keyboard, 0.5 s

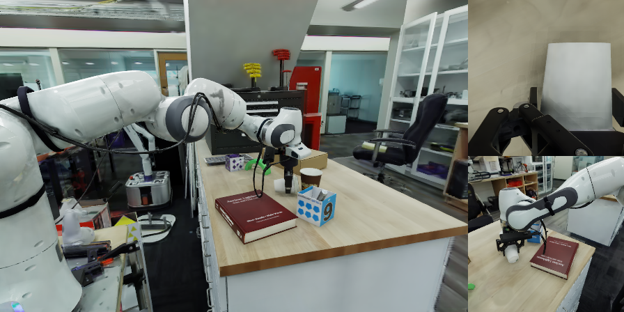R 223 413 909, 4 99 15, 20 -15 97, 74. Camera 439, -1 28 96, 100 2 0

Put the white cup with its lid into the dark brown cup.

> x6
